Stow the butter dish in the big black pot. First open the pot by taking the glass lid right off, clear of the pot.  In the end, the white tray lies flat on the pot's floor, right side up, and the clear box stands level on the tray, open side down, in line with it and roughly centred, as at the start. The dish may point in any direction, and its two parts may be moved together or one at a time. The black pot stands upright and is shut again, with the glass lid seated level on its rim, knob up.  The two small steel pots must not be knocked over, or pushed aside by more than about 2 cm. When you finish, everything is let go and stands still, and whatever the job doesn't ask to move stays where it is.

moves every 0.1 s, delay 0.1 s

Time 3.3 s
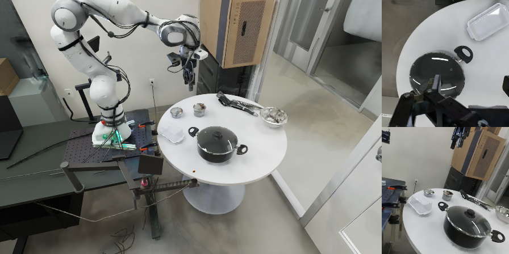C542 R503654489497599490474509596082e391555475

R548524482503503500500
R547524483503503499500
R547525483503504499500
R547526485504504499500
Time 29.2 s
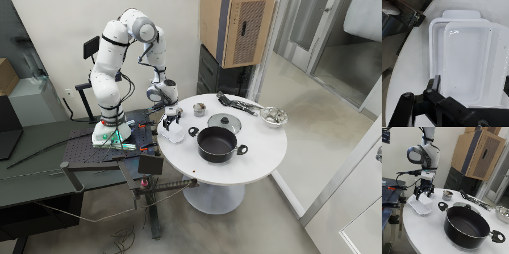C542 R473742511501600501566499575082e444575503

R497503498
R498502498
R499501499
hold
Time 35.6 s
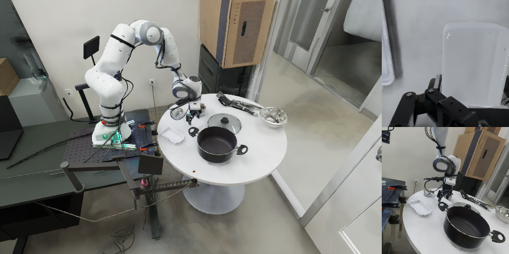C542 R510747531501600500566499575079e447589520

R499502501
R499502501500500501514
R499502501
R499502501
hold
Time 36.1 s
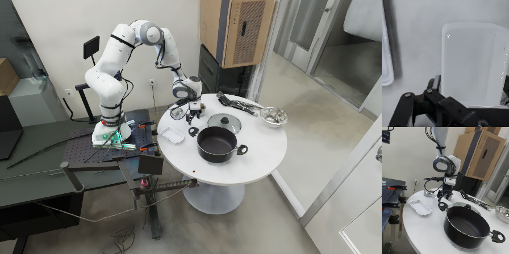C542 R510747531501600500566499575081e447589520

R499498499
R499494498
R499493499
R499493499
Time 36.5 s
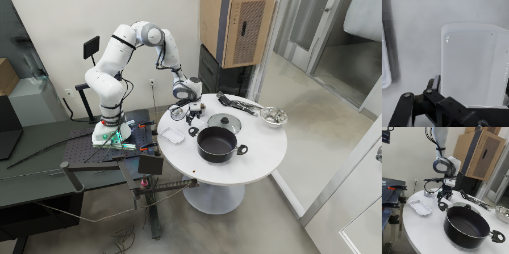C542 R510749531501600500566500575082e447590521

R499493499
R498493499
R498491498
R498489498
R497488497
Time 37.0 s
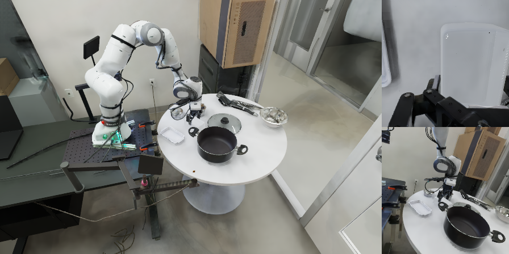C542 R510747532500600501567499575082e447589520

R495487497
R494482497
R493478497
R487468494
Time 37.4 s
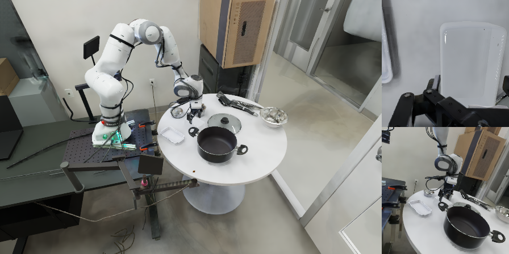C542 R511743532500600502567498574082e445586518

R482459491
R469464485
R457471481498501500500
R451480479
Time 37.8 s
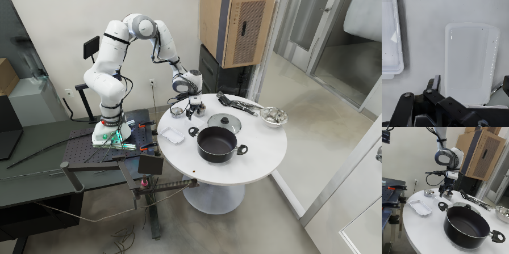C542 R507733530500600502566498575082e439579516

R449488476498502499500
R451493476498502498500
R454495477498502497500
R465496483499502497500
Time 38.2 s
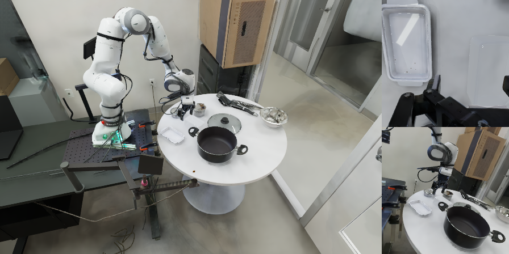C542 R493731523498600501567501575082e434573511

R470496488499502497500
R475497491500502497500
R478497492500502497500
R481498493500501497500
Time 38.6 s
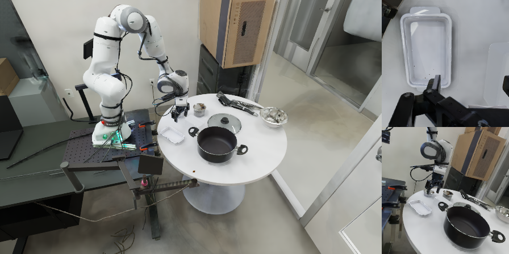C542 R485731519498600501568501574082e431570509

R484498493500501497500
R488497493500501496500
R490497494500500496500
R491497493500500497500
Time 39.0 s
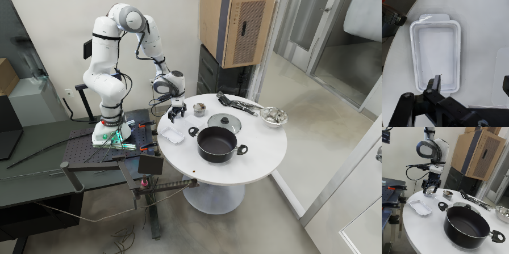C542 R481731518498600501569501573082e430569508

R491497494
R492497494
R495497495500500497500
R498498496500499497500
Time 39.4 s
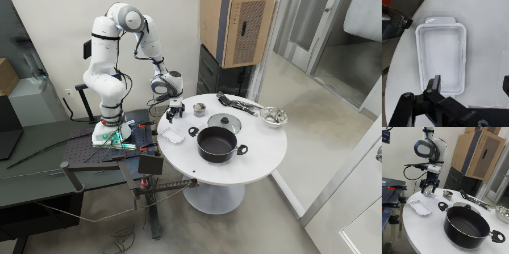C542 R478731517498600501569501573082e429568507

R500498497500499497500
R501498498500499497500
R501498498500500497500
R501498498500500497500
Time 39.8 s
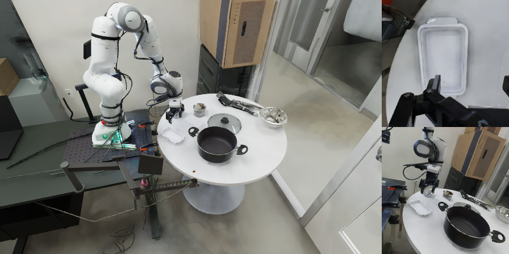C542 R478731517498600501569501573082e429568507

R500498498
R499499498
hold
hold
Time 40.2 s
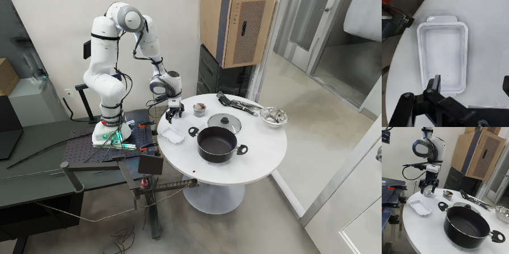C542 R478731516500600501569500573082e429568506

hold
hold
hold
R501515500500499500460
R502530500500499500460
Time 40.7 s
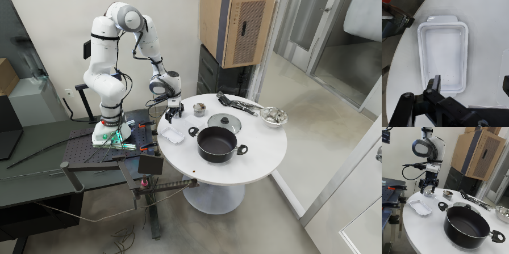C542 R478731516500600501568499573081e430568506

R503541498499499500460
R504549496498499501466
R506550498498499501475
R506547501498499501484
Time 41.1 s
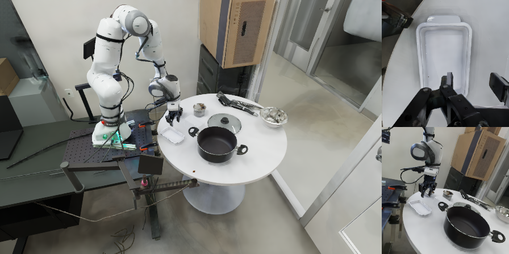C542 R477738515501600502567498574043e438573506

R506537503499500501493
R505533504
R505528504
R504526504
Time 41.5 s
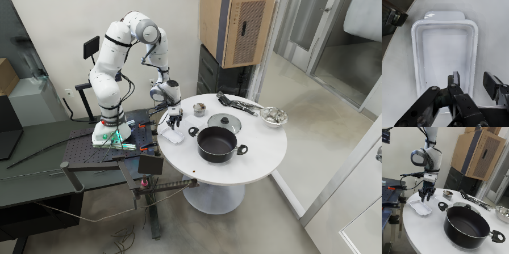C542 R478746515501600501567498574036e446579507

R504525503
R503521503
R503521502
R503521502
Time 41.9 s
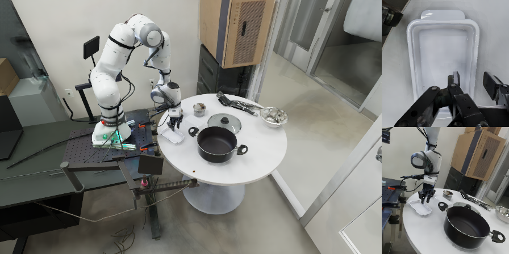C542 R478749515501600501567498574036e450582506

R503522502
R502521502
R502518503
R502516503
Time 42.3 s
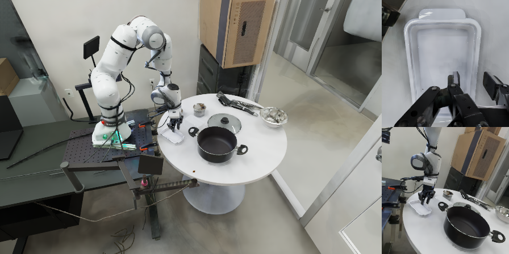C542 R478751515501600501568498574036e452584506

R502514503
R502513503
R502512502
R502511502
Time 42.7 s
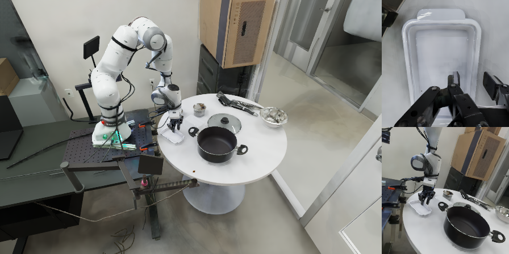C542 R478752515501600501568498574036e453586506

R501509501
R501505500
hold
hold
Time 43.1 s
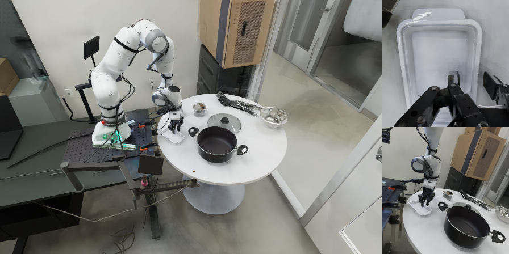C542 R478755516500600501568499574036e455588507

R501497500
R500497500
R500497499
R500497499
R500497499
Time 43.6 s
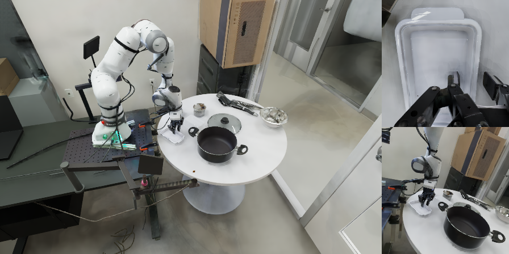C542 R479755516501600501567499574036e455588507

R499497499
R499497499
R499497499
R499497499500500500464
R499497499500500500464
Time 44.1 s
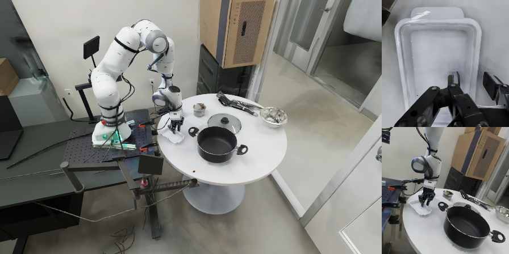C542 R479755516501600501567499574034e455588507

R498498499500500500466
R498499499500500501475
R498499499500500501484
R498500499500500501488
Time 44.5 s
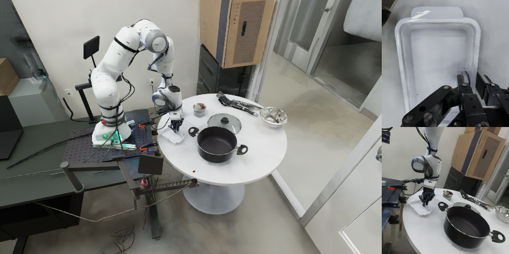C542 R479754516501600501567499574012e455588507

R498500500500500501488
R498500501500500501488
hold
hold
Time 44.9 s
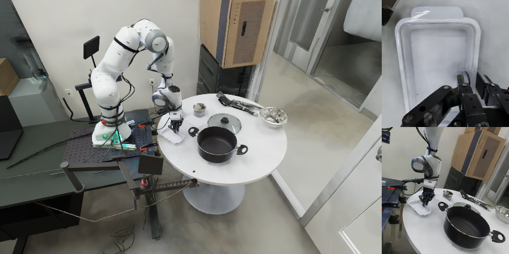C542 R479754515500600501567499574012e455588507

hold
hold
R500493501
R500485501
